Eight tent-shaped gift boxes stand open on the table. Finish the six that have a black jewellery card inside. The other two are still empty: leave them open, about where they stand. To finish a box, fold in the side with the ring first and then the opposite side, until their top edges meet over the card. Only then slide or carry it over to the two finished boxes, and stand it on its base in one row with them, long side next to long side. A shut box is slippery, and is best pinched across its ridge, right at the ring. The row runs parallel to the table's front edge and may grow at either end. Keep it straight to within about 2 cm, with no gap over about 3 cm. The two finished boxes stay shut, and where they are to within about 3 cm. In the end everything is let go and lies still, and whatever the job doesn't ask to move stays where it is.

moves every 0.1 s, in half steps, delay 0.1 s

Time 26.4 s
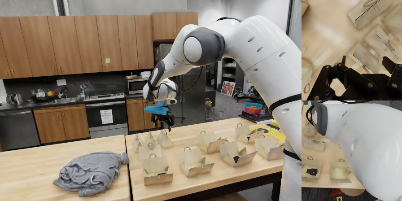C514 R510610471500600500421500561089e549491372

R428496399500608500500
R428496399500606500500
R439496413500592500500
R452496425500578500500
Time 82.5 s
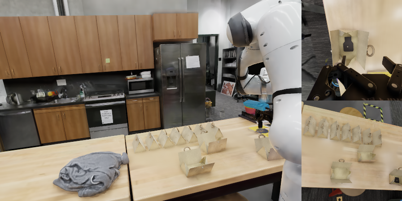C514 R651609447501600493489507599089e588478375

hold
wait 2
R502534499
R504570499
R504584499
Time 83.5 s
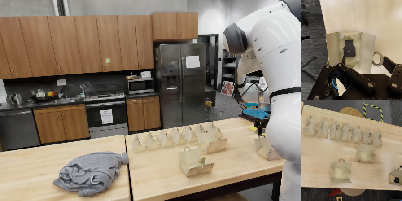C514 R651621444501599490490510599089e588483382

R511482453508498500500
R509480438508498500500
R503480428508498502500
R497484427508498502500
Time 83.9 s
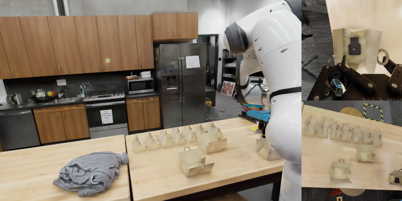C514 R654621439502599490490510599089e588483380

R493486426508496502500
R492488429506496502500
R491490433506496500500
R490500454508496500500
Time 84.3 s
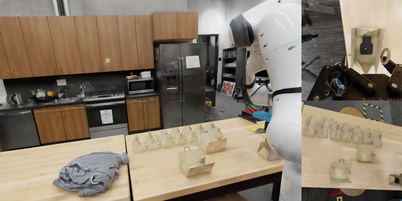C514 R656620429501599490491510599089e590479376

R489510472508496500500
R488522499510496501500
R486532519510496501500
R491530533512498501500
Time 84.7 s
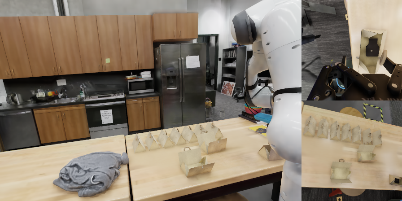C514 R655621426501600491490509599089e591478374

R498528539511498499500
R506516537511498499500
R508506533511498499500
R507494529511498499500
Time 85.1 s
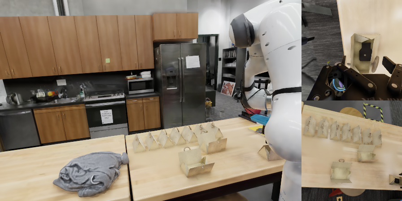C514 R652625431500600494489506599089e591479377

R501486525513500499500
R501488519511500499500
R501490513511500499500
R500492506508500500500
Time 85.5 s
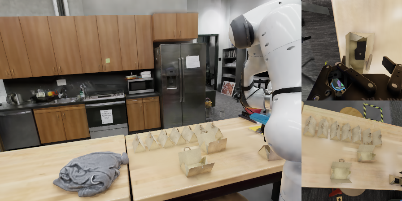C514 R652624434500600496489504599089e591480377

R499494504508500500500
R499494504508500500500
R499494504508500500500
R498494501506498500500
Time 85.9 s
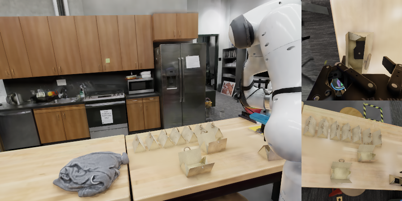C514 R653624435501600498490503599089e591480377

R497496497
R495498495
R495498495
R497500495
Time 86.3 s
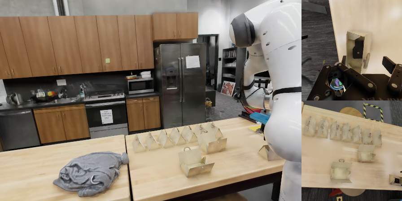C514 R653623435501600500489500599089e591479376

hold
hold
hold
hold
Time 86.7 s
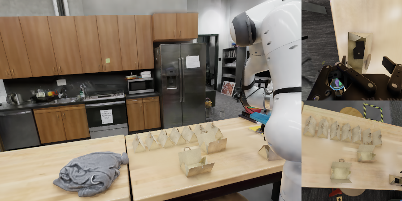C514 R652623434500600500489500599089e591479376

R502492501500502500460
R504484501500504500460
R504484501500504500460
R504486499498504499460
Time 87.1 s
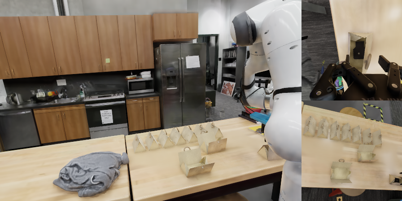C514 R652622435500600501489499599070e591478375

R503490497498504499460
R501494496496502499460
R499496496496502499460
R500496494496502499467
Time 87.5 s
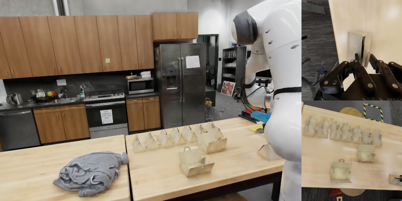C514 R653621435500600502489498599029e592478374

R497474497496500499475
R496454501496500501476
R484448529498482501476
R472452557501464504490
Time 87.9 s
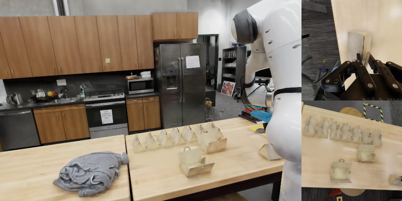C514 R653618435502600500488501599025e591477373

R455466604501434504490
R445482640499410502490
R439494670498390501490
R442508681496380499490
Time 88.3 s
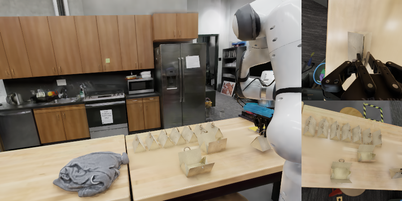C514 R645612449500600502458498591025e590476372

R449520687495376496490
R455528689493374496490
R455532687493376496490
R456534685493380496490
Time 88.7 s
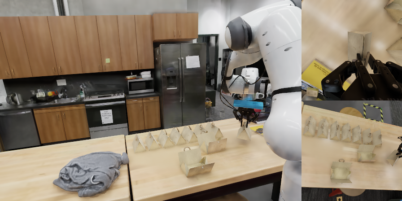C514 R634609475500600503413498550025e589484381

R460536667494392498490
R465536650494404500490
R474548624494424500490
R480558602494442500490
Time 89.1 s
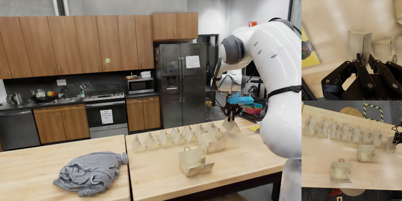C514 R626609497501600502400501499025e590495392

R488568573496462501490
R490572551495478503490
R495566532495486503490
R495558519495492503490
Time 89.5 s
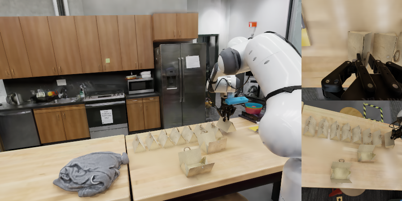C514 R624614507501600502402502482025e591504399

R495548511497492503490
R494542509496494505490
R494538507496494505490
R496538507496494505490
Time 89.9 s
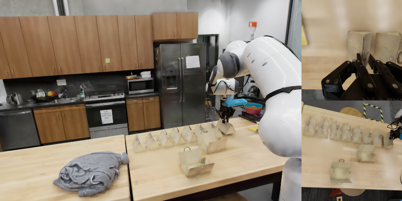C514 R623617508502600501402502481025e591507401

R496536507496496505490
R496534507497496503490
R496532507497496503490
R496532507496496505490
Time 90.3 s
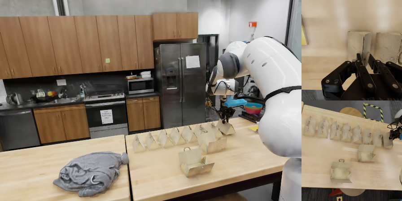C514 R623618508502600501402502481025e591508401

R496532505496496505490
R496530505497496503490
R499522504
R497510503
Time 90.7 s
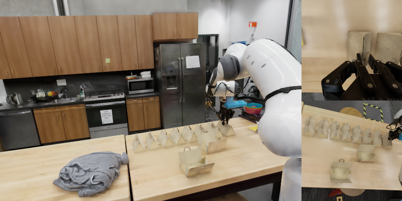C514 R623621508501600500402501479025e592510402

R500500500
hold
hold
hold
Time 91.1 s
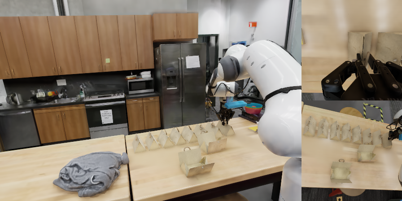C514 R623621509500600500402500479025e593511402

hold
hold
R499498498500502500540
R499494498500502500540
R499470498500502500540
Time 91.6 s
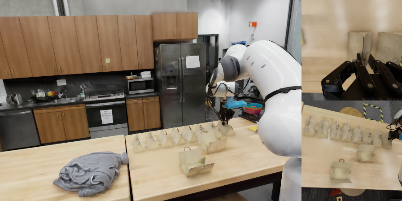C514 R623621509500600500402500479030e593511402

R499446498500502500540
R499408498500502500540
R499376496500502500534
R502370492499502498525
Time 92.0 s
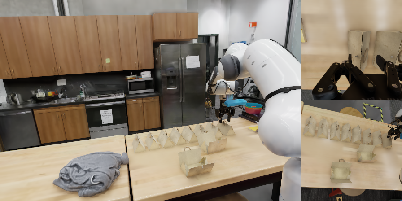C514 R623616510500600500402500478069e593509401

R503378488499502498515
R502418486499502498505
R502456486
R501482488499504496500
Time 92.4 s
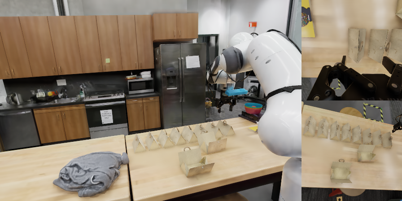C514 R623600510499600501403499477089e593503398

R503496488497504495500
R503496488497504495500
R501496490499504496500
R500494492
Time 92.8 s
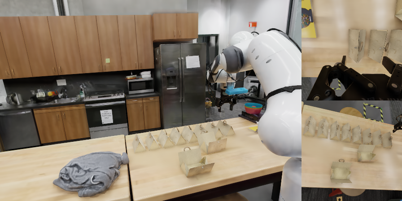C514 R623599509499600500403499478089e593502398

R498494493
R497494495
R499494498
R500496500
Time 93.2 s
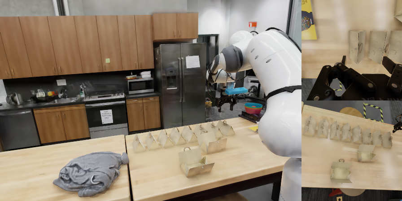C514 R623599508501600499402500479089e592501397

hold
R503502505
R501502504
R501502504
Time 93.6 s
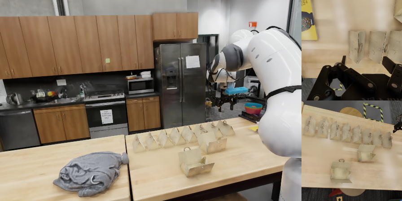C514 R623598508501600500402501479089e592501397

R499502504
hold
hold
hold
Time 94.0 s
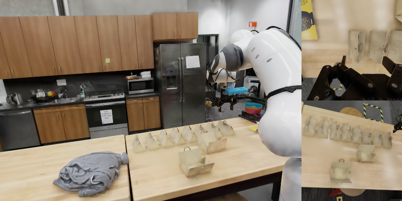C514 R623598508501600500402501479089e592501397

hold
hold
hold
hold
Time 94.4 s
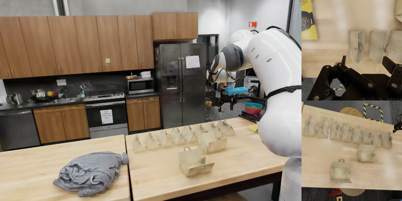C514 R623598508501600500402501479089e592501397

hold
hold
hold
hold
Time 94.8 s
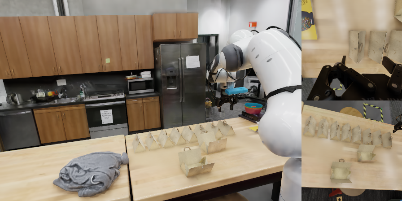C514 R623598508501600500402501479089e592501397

done
